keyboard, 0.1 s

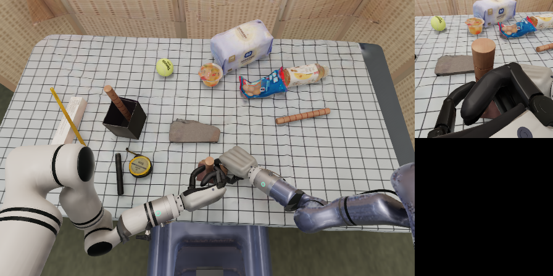R 44 732 152, -51 80 -32, -55 -2 83, 11, tips -5 95 111, -20 108 139, -22 77 84, -37 81 73, -51 82 59. L 3 613 148, 11 54 84, 99 0 -12, 22, tips -4 93 120, 16 115 145, 16 79 82, 31 83 70, 47 86 60. Camera 739, -1 93 36, 100 1 0

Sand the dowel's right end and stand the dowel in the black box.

R> x1 L> a3 w1 x22
